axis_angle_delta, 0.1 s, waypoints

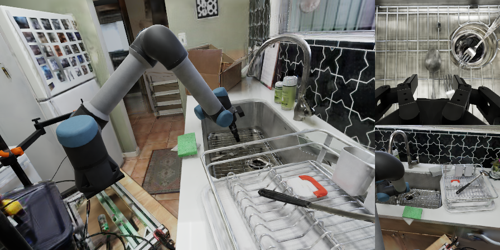R 698 -140 -125, 20 -21 -96, -73 -69 0, 58. Camera -88 -652 435, 58 69 -44, 71 -69 -14

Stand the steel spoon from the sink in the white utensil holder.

position: 0.8 -0.8 -1.1; rotation: 0.70 0.71 0.05 7.0; gripper: 5.8
